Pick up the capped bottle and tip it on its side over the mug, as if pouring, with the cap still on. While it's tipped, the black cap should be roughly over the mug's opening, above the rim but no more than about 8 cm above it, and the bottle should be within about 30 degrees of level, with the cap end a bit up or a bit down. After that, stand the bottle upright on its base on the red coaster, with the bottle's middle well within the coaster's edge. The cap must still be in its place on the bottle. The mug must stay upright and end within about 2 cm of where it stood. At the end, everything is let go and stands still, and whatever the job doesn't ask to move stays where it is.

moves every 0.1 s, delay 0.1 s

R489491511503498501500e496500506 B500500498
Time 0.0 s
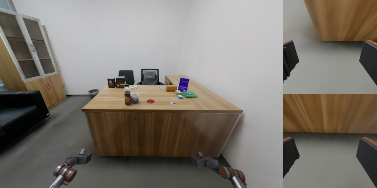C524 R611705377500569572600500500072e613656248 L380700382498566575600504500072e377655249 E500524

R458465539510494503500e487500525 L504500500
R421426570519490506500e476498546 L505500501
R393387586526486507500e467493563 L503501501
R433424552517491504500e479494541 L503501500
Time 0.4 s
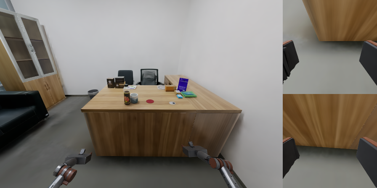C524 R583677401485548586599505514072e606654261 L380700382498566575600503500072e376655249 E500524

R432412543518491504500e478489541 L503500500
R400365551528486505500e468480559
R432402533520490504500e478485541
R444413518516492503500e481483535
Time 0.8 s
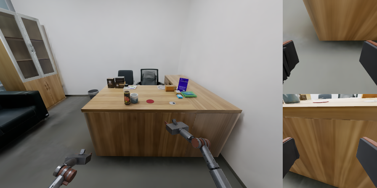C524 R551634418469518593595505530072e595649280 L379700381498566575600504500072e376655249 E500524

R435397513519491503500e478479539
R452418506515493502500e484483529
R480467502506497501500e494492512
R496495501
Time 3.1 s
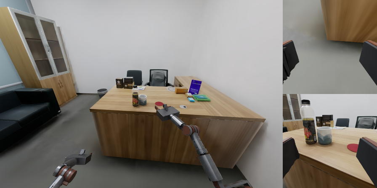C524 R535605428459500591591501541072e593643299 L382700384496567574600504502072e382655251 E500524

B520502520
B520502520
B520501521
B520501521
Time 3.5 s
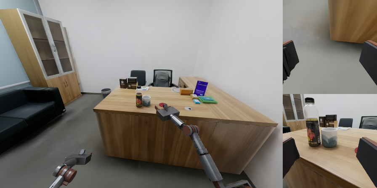C524 R538606425459500591591501541072e596644296 L384701381496567574600504502072e384656249 E500524

B520501521
B520502521
B520502520
B520502520
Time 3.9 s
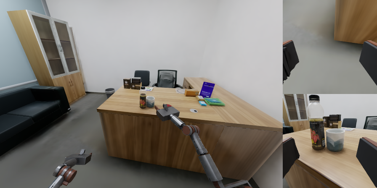C525 R533608424460500592592501540072e589646295 L379703382497567575600504501072e377658250 E500524

B520501520
B520501521
B520501521
B520501521
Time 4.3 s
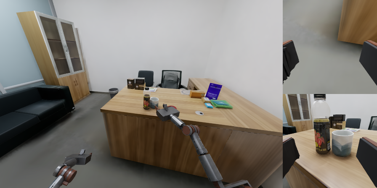C524 R533606428459500591591501541072e591644299 L379702385496567574600504502072e379656252 E500524

B520501521
B520502520
B515501515
B510501510
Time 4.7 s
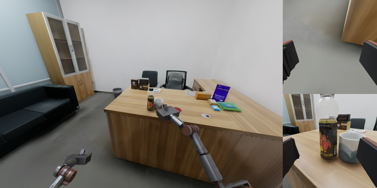C525 R535609424460500592592501540072e592647293 L381704382497567575600504501072e380659250 E500524

B505501506
hold
hold
hold
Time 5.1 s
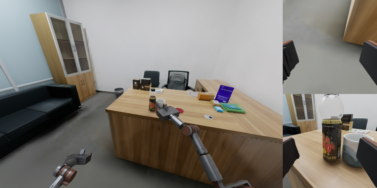C524 R540607425461500592592501539072e595645295 L385702384497567575600504500072e383657252 E500524

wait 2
R498500505e499498504
R493500517e499492514
R488500530e500484525
R487499537e500478532
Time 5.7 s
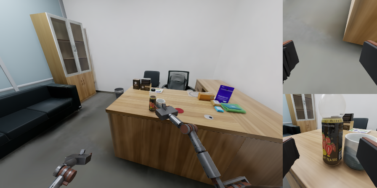C524 R537608432461500592592501539072e595641300 L385702384498567575600504500072e383657252 E500524

R489499538e500476532
R493498534e500477527
R497497522e500485518
R500498508e500494507
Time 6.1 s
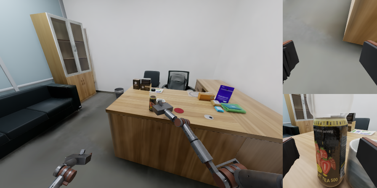C524 R534608445461500592592501539072e595634310 L385702384497567575600504500072e383657252 E500524

hold
hold
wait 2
R498500506
R496499511
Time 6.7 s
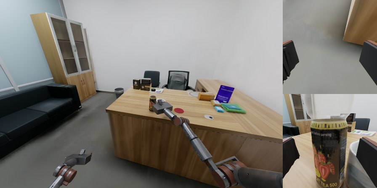C524 R534608446461500592592501539072e595632312 L385702384498567575600504500072e383657252 E500524

R497498507
R498498506501500499500
R498498509
R498497508
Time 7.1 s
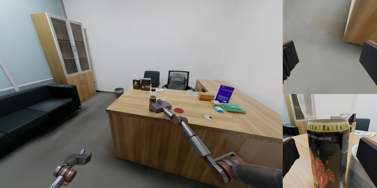C524 R532608450461500592592500539072e595629315 L385702384498567575600504500072e383657252 E500524

R497498507
R497499507
R497499507
R498500506
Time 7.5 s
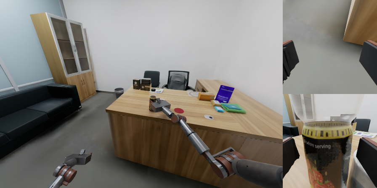C524 R531607452461500592592500539072e595626318 L385702384498567575600504500072e383657252 E500524

R498499505
R498500505
R498499505
R498500504
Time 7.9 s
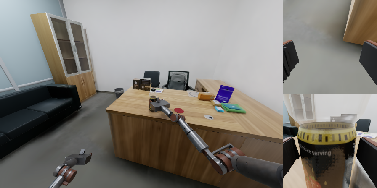C524 R530607455461500592592500539072e596623320 L385702384498567575600504500072e383657252 E500524

R499499503
R499500503
R499500503
R499500502
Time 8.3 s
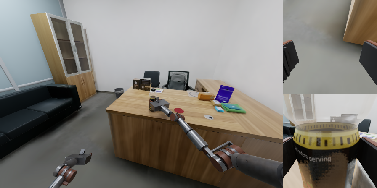C524 R530607456461500592592500539072e596621322 L385702384498567575600504500072e383657252 E500524

R499500502
R499500503
R499499503
R499499502
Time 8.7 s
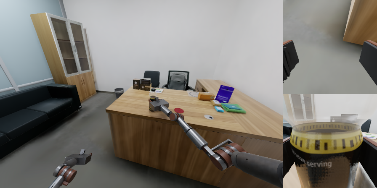C524 R529607457461500592592500539072e596620323 L385702384498567575600504500072e383657252 E500524

R499500502
R499500503
R499500503
R499499502
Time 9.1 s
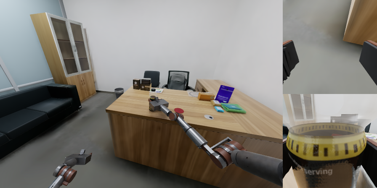C524 R529607458461500592592500539072e596618324 L385702384498567575600504500072e383657252 E500524

R499500502
R499500502
hold
hold
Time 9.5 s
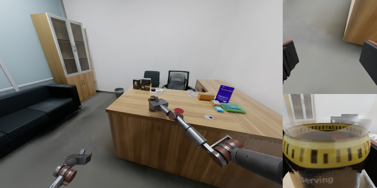C524 R528607459461500592592500539072e596617325 L385702384498567575600504500072e383657252 E500524

hold
hold
R500500500500501500493
R500500500500501500493
R500500500500500500486
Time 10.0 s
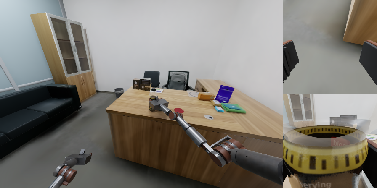C524 R529606459462500592592500538068e596617325 L385702384498567575600504500072e383657252 E500524

R500500500500500500493
R501500500500500500493
R499495500500500500493
R497488499
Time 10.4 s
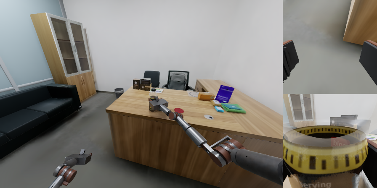C524 R529606459462500592592500538068e595617324 L385702384498567575600504500072e383657252 E500524

R497487499
R496488499
R494488498
R493489498
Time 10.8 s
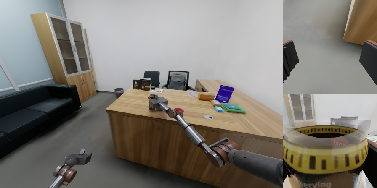C524 R527601458461500592592500539068e591617324 L385702384498567575600504500072e383657252 E500524

R492490497
R491491497
R491491497
R496495499
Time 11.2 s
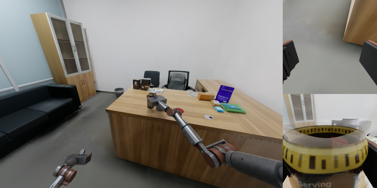C524 R523597457461500592592500539068e586617323 L385702384498567575600504500072e383657252 E500524

R499498500
hold
hold
hold
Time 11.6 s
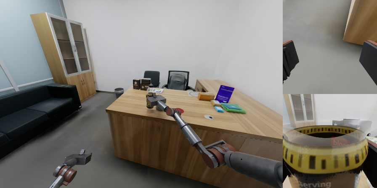C524 R522597457461500592592500539068e584617322 L385702384498567575600504500072e383657252 E500524

R500499500497500507490e496501498
R500496499488500526490e484502494
R501495498480500548490e472502489
R503497498475500560490e465502485
R506504497474500562490e464500484
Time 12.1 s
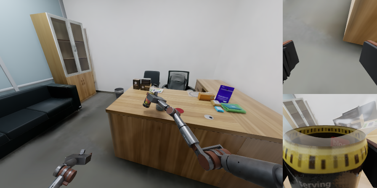C524 R524595457461500592571564530068e576617319 L385702384498567575600504500072e383657252 E500524

R508506497479500553490e470500485
R506507497487500532490e482500490
R502504498495500512490e493500496
hold
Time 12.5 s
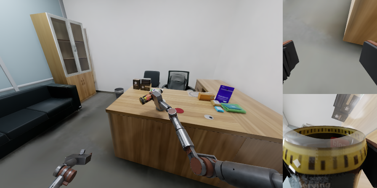C524 R527597456461500592528595512068e567617314 L385702384498567575600504500072e383657252 E500524

hold
hold
hold
R501500501497500506490
R500500500494500513490
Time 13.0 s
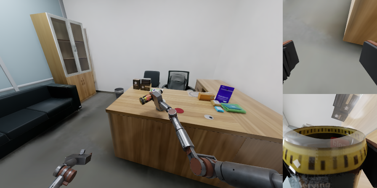C524 R527597456461500592525596510068e566617314 L385702384498567575600504500072e383657252 E500524

R500501500494501515490
R500500500494500516490e499500499
R499500500493500516490e501501501
R500500500494500514490
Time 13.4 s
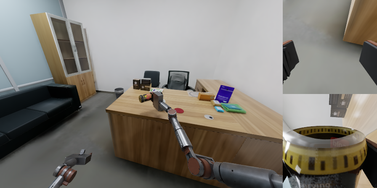C524 R527598456461500592501600500068e563616313 L385702384498567575600504500072e383657252 E500524

R500500500495500512490
R500500500495500511490
R500499500497500508490e504502501
R500499500498500506490e509505502
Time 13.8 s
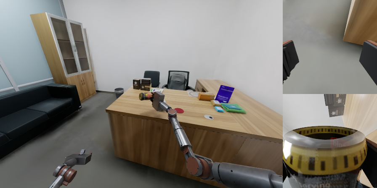C524 R526597456461500592484598493068e562615313 L385702384498567575600504500072e383657252 E500524

hold
hold
hold
hold
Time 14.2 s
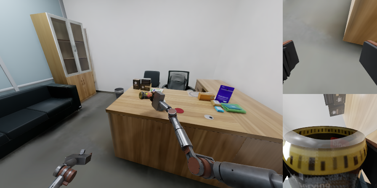C524 R527597456461500592482598493068e565615314 L385702384498567575600504500072e383657252 E500524

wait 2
R499494500503500494490e502499502
R495477500510498479490e509497508
R492459500518496461490e518493516
R493449500525497448490e525489522
R497449499528499441490e530487523
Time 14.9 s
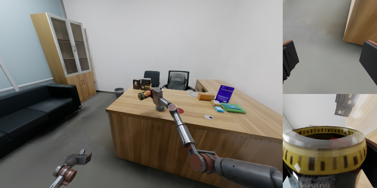C524 R523583455457499590535592517068e571613319 L385702384498567575600504500072e383657252 E500524

R502454499528501439490e532485523
R508464500524503446490e529486520
R511471501519504457490e525487516
R509482501512503474490e516492509
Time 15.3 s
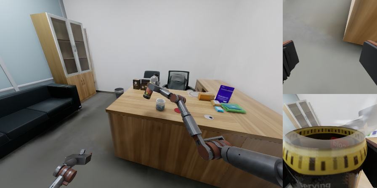C524 R525568455460501592588528538068e581608327 L385702384498567575600504500072e383657252 E500524

R504493501505501490490e506497504
hold
hold
hold
